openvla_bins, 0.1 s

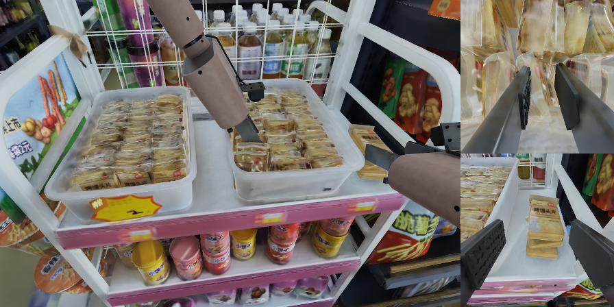R 259 -2 403, -10 -26 96, 99 -7 9, 63. L 44 -25 465, 49 67 57, 8 61 -79, 22. Camera 345, 0 -76 -65

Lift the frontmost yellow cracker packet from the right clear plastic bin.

123 132 112 132 125 129 196 128 128 128 128 128 128 52
